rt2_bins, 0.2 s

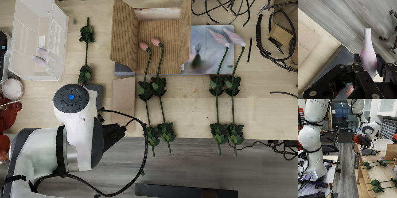R 439 317 88, -26 28 -92, -62 69 38, 29. Camera 469 -8 865, 12 15 -98, 2 -99 -15

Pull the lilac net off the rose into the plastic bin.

0 138 141 144 128 121 128 172
